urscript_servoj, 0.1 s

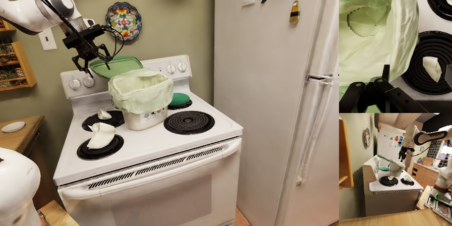R joints 18 -10 18 -114 -12 116 -22, 479 291 276, 26 -10 -96, -85 45 -28, 75. Camera 17 -455 438, 70 58 -42, 60 -79 -9
servoj([0.3071, -0.1724, 0.3155, -1.9883, -0.2158, 2.0163, -0.3923])
rq_move(38)

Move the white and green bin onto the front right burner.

servoj([0.2849, -0.0776, 0.2832, -1.8643, -0.1322, 1.9166, -0.4289])
rq_move(39)
